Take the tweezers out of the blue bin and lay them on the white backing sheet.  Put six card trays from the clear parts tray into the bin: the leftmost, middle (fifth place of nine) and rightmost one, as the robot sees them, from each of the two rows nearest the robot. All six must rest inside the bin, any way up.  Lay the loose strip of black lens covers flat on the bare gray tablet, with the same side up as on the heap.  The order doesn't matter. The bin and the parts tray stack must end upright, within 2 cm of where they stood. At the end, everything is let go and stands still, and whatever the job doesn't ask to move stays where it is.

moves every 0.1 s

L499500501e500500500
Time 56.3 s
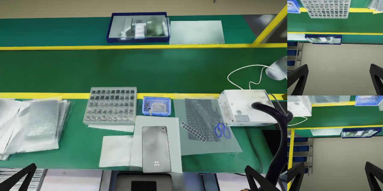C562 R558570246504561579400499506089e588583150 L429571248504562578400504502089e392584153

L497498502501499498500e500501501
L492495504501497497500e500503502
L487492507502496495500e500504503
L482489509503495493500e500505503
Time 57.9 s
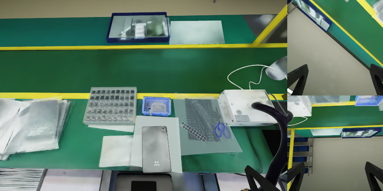C562 R558570246504561579400499506089e588583150 L392573275516553583428564473089e394598171

L484517534499496481500e506511529
L493521537497497482500e507510531
L501524541496499483500e508508533
L512525543495501484500e509505535
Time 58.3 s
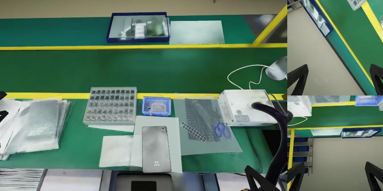C562 R558570246504561579400499506089e588583150 L392584291529554579447578467089e397601184

L522525545494502485500e511504536
L534524546493504487500e512501538
L544522545493506489500e513498539
L554520543492508491500e515495539
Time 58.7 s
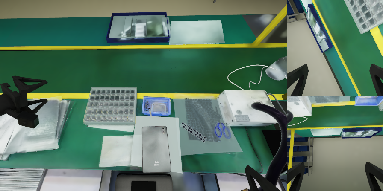C562 R558570246504561579400499506089e588583150 L406596306543556571457581461089e401602197

L563518541491509493500e516492539
L570516536491510496500e517489539
L575513530492512499500e519486537
L578512523492513502500e520484536
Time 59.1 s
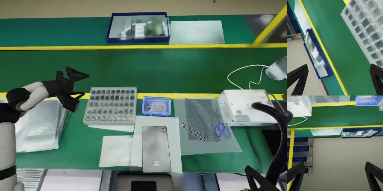C562 R558570246504561579400499506089e588583150 L440607321557564551453577456089e409597213

L579511516492513505500e521482534
L577510510493513508500e521480532
L573510504494513510500e522478529
L568510498495513512500e522477527
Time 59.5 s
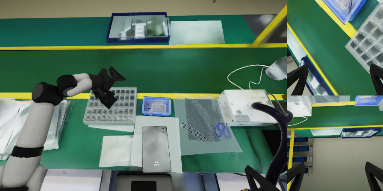C562 R558570246504561579400499506089e588583150 L472615322557576531435564459089e418589226

L562510494497513514500e522476524
L554511492498512515500e522476521
L546512490499511516500e521476518
L537513489501510517500e520476516
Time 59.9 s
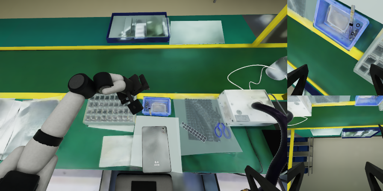C562 R558570246504561579400499506089e588583150 L493623316542589518416546471089e426580233

L529512490502509518500e520477513
L522511492502508517500e520478512
L517509494503508517500e519479510
L511508495504507516500e517481508
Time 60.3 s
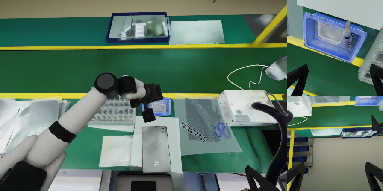C562 R558570246504561579400499506089e588583150 L502629311521596517404524484089e434572238

L507506497504506515500e514482506
L503505499505505513500e513484505
L501503500505504512500e511486503
L500502501504503510500e510489503
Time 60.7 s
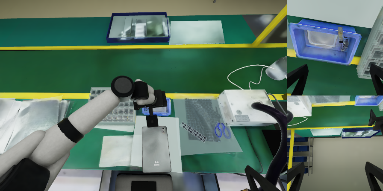C562 R558570246504561579400499506089e588583150 L502633309505598521401506492089e438566239

L499500503503502508500e509491502
L499499503503501506500e506493501
L500499502502501503500e504495501
L500498502e502498500
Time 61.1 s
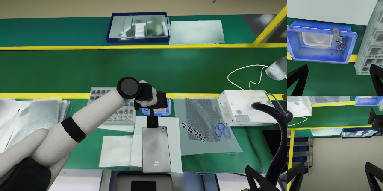C562 R558570246504561579400499506089e588583150 L502634309498597523400500494089e440564239

L501498502
L501498502
L501498502
L501499501
L501504502501499500495
L501508502500498500495
L501515502500497500492
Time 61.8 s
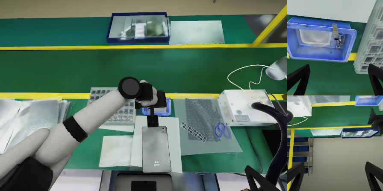C562 R558570246504561579400499506089e588583150 L501634311496597525400498492083e441564240

L502521501500496500492
L502527501499495499492
L502530502499495499492
L502520500499497499492
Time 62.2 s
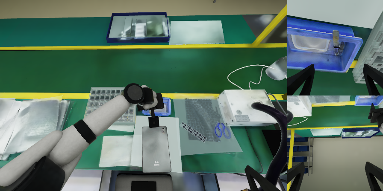C562 R558570246504561579400499506089e588583150 L501644312494597525401498486069e445568240

L503517500499499499492
L502518503500500499492
L502518503500500499492
L503513498498500499492
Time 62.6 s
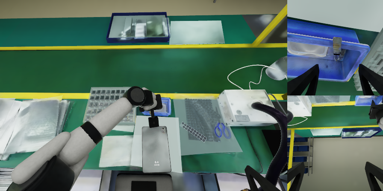C562 R558570246504561579400499506089e588583150 L501650314494597525401498485055e448571240

L503510498499500499492
L503509501500501499492
L501511500499500499492
L501511499498500499492
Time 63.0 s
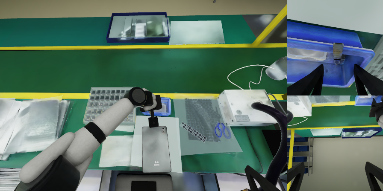C562 R558570246504561579400499506089e588583150 L501653315494597525401498485042e451571240

L503507498499501499492
L503507498499500499492
L502509499499500499492
L502510499499500499495
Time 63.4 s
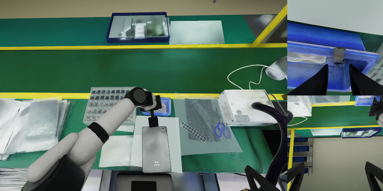C562 R558570246504561579400499506089e588583150 L501654315494597525401498485030e453572240

L502507498499500499492
L502504497499500499492
L502502498500500499492
L501503498500500499492
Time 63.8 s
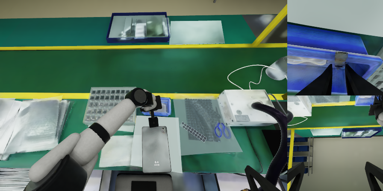C562 R558570246504561579400499506089e588583150 L501655315494597525401498486016e454572240

L502502497499501499492
L500503497499500499494
L500502499499500499495
L499502499499500499495
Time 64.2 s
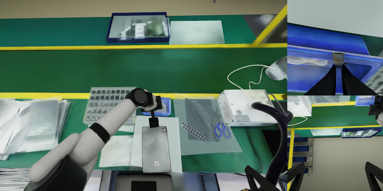C562 R558570246504561579400499506089e588583150 L502655315495597525401499486008e454572240

L500502498500500499495
L500502499500500500495
L499502498499500500506
hold
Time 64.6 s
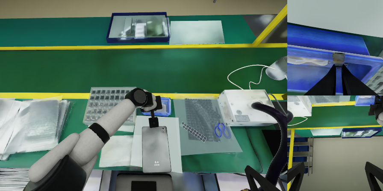C562 R558570246504561579400499506089e588583150 L502655315496597525401499486008e453572240

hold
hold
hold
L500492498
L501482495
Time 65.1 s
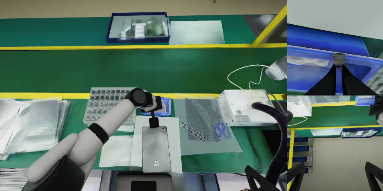C562 R558570246504561579400499506089e588583150 L502655313497597523401500486008e451572240

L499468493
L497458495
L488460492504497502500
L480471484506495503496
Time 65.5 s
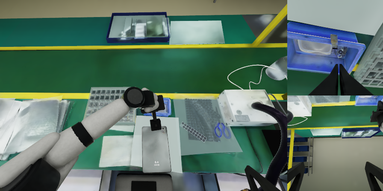C562 R558570246504561579400499506089e588583150 L502642308496597525401500485001e440569239

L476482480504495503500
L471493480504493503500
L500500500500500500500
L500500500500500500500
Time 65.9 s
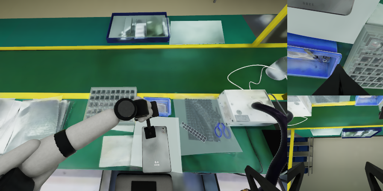C562 R558570246504561579400499506089e588583150 L495642302492596526402498479000e430567236

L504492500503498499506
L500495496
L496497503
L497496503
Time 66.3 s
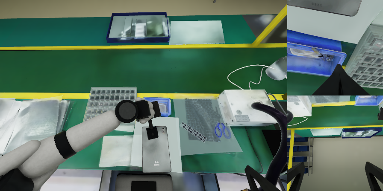C562 R558570246504561579400499506089e588583150 L497641301494596527402500479000e430568236

L499495503
L499496502
L504497507500501500528
L508500513499501500528
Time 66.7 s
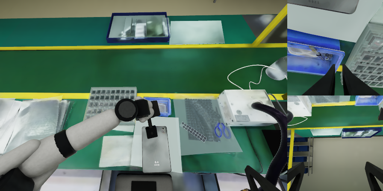C562 R558570246504561579400499506089e588583150 L496641303492596527402498478018e431567236

L514500514499501499518
L519499510
L517500508499502499500
L513500507
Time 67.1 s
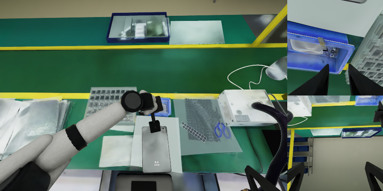C562 R558570246504561579400499506089e588583150 L500641307492596525402497478028e438568238

L511499506
L511499505500502499500
L510499506
L510500505
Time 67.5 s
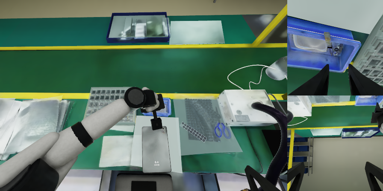C562 R558570246504561579400499506089e588583150 L501641310492597525402497479028e442568239

L511500504500502499500
L509499502
L506499501
L504499501
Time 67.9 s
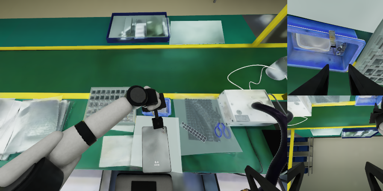C562 R558570246504561579400499506089e588583150 L503642310492597524402497480028e444568239

L504500501
L505499500
L505499500
L504499500
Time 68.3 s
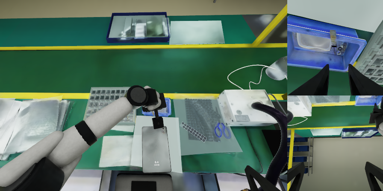C562 R558570246504561579400499506089e588583150 L503641311493597525402498480028e444568239

L503499500
hold
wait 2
L501505500
L502510499499500499500
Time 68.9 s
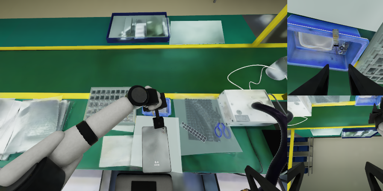C562 R558570246504561579400499506089e588583150 L504642311494597525402498481028e445568240

L502516498
L501520499498500499500
L501520500
L501519501
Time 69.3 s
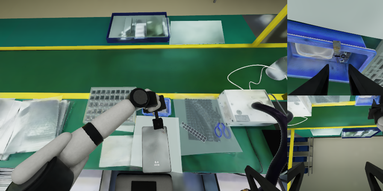C562 R558570246504561579400499506089e588583150 L504649311494597524402499481028e448571239

L502516500
L502509499
L501507500
L500507502
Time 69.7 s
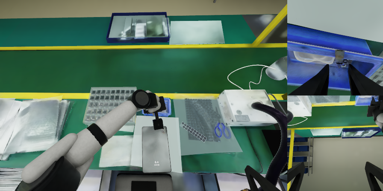C562 R558570246504561579400499506089e588583150 L505652312495597524402499481028e451572239

L499509500
L500509499
L500509501
L500509501
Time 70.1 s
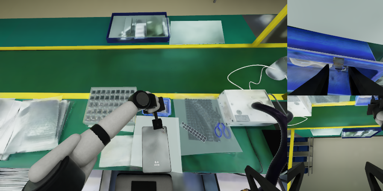C562 R558570246504561579400499506089e588583150 L504655313495597524402499481028e453573239

L501507499
L501504498500500500494
L500501499500500500494
L499501500500500500489
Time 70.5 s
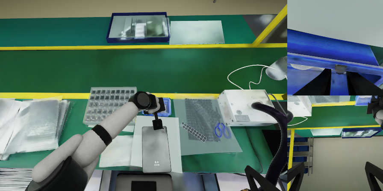C562 R558570246504561579400499506089e588583150 L505657313495597524402499481020e454573239

L499501500500500500489
L498501500500500500491
L499501500500500500494
L499501500500500500495
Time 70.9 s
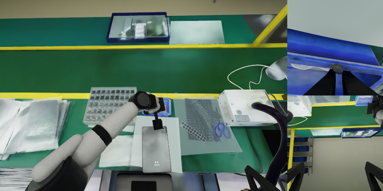C562 R558570246504561579400499506089e588583150 L505657313495597524402499481009e454573239

L499501500500500500495
L500500500500500500495
L500500500500500500504
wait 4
L500491497
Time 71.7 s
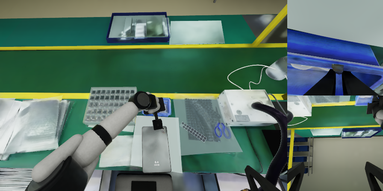C562 R558570246504561579400499506089e588583150 L505656312496597524402500482008e453573239

L501482495
L498469493
L495458495
L487464488502497501500
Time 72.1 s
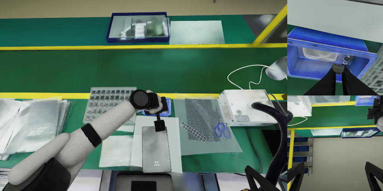C562 R558570246504561579400499506089e588583150 L507645308497597524402501482008e444570239

L478476480503495502500
L473487478502494503500
L468496479503493504500
L470500478505492503500
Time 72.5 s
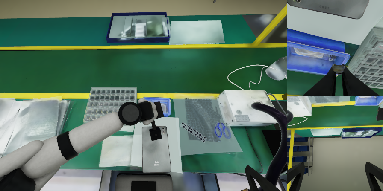C562 R558570246504561579400499506089e588583150 L498641299493596529403501475008e429568235

L469503475505492503500
L477502486502495503500
L477502487503495503500
L475502481505493503500
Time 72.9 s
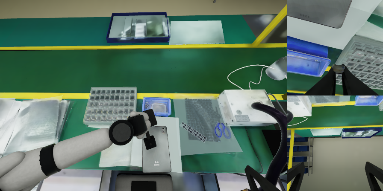C562 R558570246504561579400499506089e588583150 L490641291489593534405501467008e420566231

L470507473504492504500
L478504486502494503500
L479502486503495503500
L476502480504494503500
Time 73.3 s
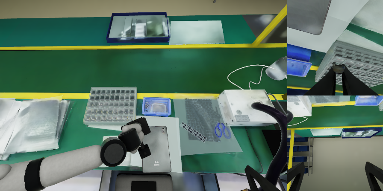C562 R558570246504561579400499506089e588583150 L482643284484591538408500460008e414565227

L470506472504492504500
L478503486503494503500
L481503485502495502500
L477504480504493502500
